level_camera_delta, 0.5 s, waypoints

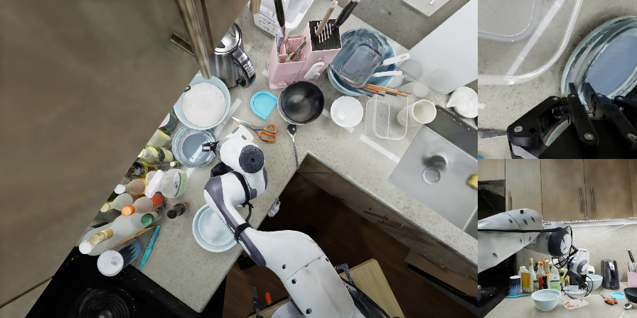R -97 818 108, -38 90 22, -92 -36 -11, 13. Camera 861, 0 100 6, 100 0 0

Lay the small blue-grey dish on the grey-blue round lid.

R499501506500501498487
